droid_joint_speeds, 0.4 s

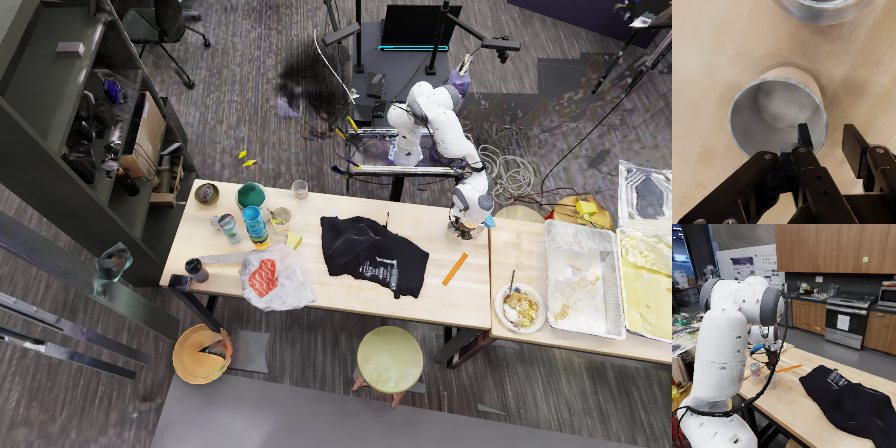R joints -7 19 30 -123 -16 132 106, 497 207 81, -10 -5 -99, 95 29 -11, 29. Camera 1412 -373 1897, -47 0 -88, 0 100 0

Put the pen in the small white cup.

[0.01, -0.08, 0.00, 0.04, 0.08, -0.12, -0.05, 0.67]
